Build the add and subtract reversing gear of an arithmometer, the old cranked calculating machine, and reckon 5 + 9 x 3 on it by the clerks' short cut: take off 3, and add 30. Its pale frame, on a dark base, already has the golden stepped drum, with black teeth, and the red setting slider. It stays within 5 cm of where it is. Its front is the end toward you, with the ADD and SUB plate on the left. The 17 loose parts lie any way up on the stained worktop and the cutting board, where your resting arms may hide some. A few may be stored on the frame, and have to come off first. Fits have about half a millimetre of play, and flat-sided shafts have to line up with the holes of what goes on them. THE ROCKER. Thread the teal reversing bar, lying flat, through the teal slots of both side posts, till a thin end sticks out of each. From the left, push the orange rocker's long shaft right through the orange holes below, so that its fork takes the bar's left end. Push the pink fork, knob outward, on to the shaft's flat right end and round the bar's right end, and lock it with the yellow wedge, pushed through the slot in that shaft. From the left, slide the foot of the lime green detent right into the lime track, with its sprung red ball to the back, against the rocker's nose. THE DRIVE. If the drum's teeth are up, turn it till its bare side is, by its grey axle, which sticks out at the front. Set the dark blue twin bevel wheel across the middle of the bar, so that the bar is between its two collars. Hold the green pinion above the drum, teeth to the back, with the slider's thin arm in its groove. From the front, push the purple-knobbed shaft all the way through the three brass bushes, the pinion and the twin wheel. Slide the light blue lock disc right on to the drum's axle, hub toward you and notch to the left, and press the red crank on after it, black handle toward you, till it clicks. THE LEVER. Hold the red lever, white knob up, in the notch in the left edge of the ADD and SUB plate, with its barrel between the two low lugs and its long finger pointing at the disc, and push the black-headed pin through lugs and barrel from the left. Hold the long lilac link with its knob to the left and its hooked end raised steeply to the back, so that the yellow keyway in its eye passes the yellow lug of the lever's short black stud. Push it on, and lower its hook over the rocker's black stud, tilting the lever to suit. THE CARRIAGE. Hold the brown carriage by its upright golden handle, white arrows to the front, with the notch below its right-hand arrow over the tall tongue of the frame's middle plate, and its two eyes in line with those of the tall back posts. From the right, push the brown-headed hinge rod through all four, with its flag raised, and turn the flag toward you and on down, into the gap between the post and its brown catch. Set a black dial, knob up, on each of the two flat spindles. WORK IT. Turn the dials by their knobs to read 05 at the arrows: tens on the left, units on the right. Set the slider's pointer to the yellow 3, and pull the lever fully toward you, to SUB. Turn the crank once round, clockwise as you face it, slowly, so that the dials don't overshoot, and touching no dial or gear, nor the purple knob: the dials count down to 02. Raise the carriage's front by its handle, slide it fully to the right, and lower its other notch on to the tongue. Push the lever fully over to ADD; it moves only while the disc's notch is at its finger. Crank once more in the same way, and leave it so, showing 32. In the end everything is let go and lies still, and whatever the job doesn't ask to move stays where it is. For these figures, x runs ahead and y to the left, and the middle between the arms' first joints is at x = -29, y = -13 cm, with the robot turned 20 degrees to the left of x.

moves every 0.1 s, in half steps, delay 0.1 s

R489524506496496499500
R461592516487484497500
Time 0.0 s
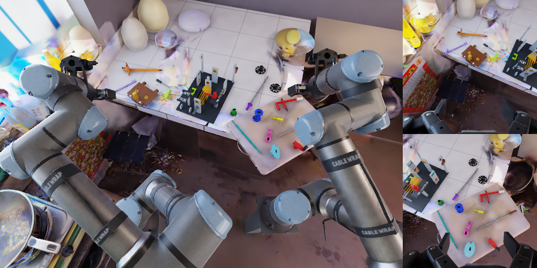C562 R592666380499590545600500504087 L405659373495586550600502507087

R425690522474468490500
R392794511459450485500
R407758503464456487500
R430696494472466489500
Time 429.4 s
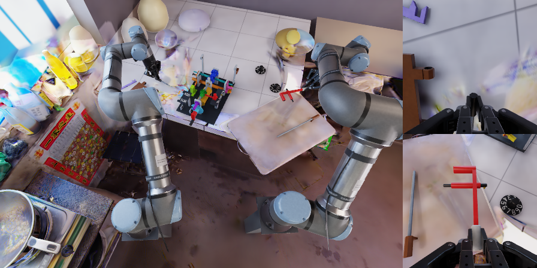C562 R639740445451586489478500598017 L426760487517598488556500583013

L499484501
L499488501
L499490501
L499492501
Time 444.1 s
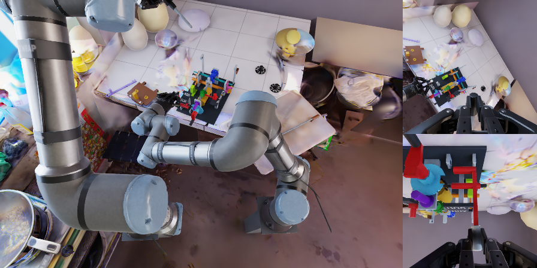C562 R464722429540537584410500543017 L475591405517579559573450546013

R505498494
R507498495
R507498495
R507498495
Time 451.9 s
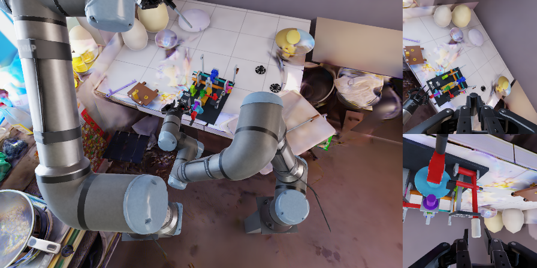C562 R466725417501538592400507499029 L475591405517579559573450546013

R517490493501452493500
R514494499501450493500
R510498506500462494500
R506500511500472497500
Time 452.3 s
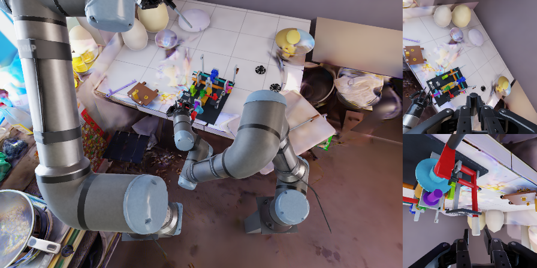C562 R468724416483539591403510478029 L475591405517579559573450546013

R502502513500484497500
R501504514500490500500
R499506513
R498506514
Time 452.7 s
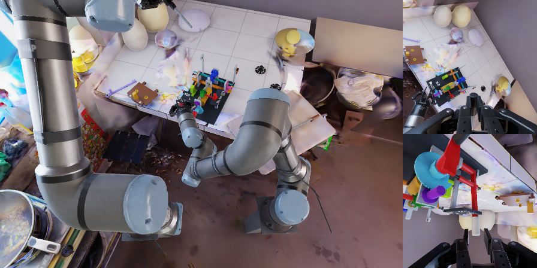C562 R468724418475539589406511469029 L475591405517579559573450546013

R497506513
R498506511
R498506511
R499506510
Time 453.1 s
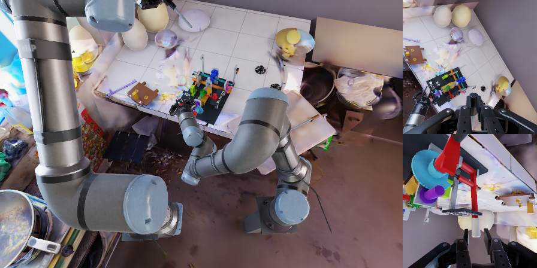C562 R468725419474539588406511468029 L475591405517579559573450546013

R499504510
R499504507
R499504507
R499504507
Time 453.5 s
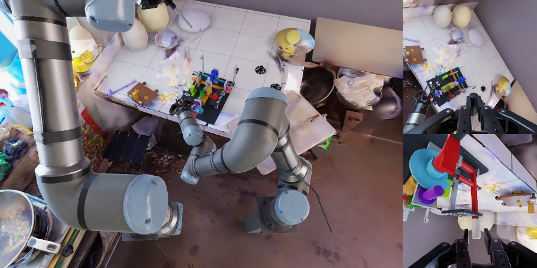C562 R468725420474539588406511468029 L475591405517579559573450546013

R499504507
R498504509
R498504509
R498504509
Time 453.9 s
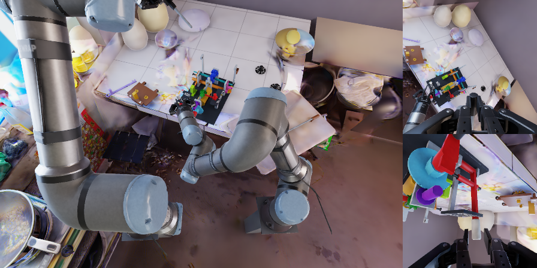C562 R467726421474539588406511468029 L475591405517579559573450546013

R501504508
R500504506
R502502504
hold
